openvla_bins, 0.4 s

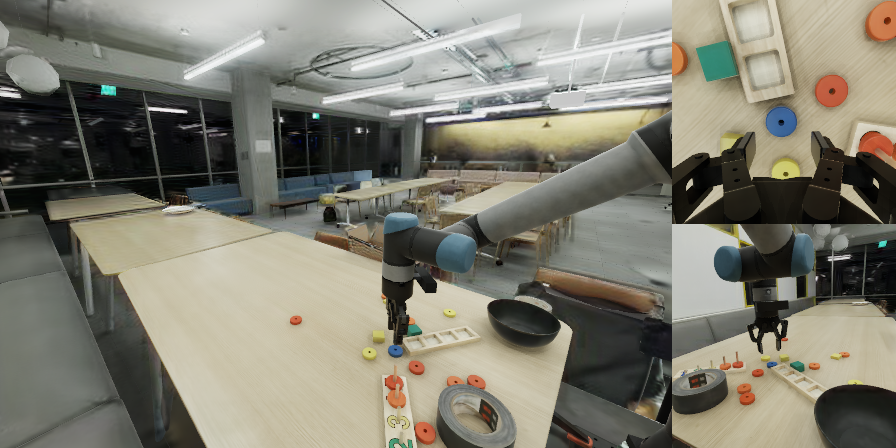R 150 273 688, 1 97 26, 4 26 -96, 50. Camera 511, -1 -97 -26

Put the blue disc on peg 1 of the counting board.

128 128 128 128 128 128 151
